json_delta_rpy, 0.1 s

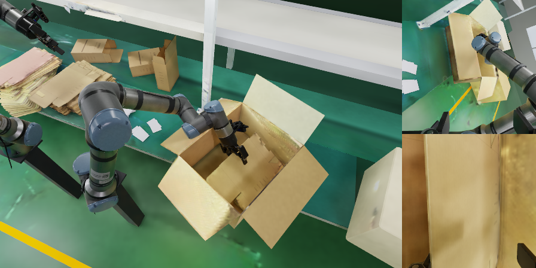R 306 -883 124, -24 -56 -79, -31 -73 61, 87. L 329 -20 497, -6 -90 -44, -35 -39 85, 75. Camera -237 -911 1115, 52 22 -83, 38 -92 0

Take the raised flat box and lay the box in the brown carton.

{"right": {"position": {"x": 0.4, "y": 1.4, "z": -4.4}, "rotation": {"roll": 0.7, "pitch": -0.4, "yaw": 0.0}, "grip": 1.00}}
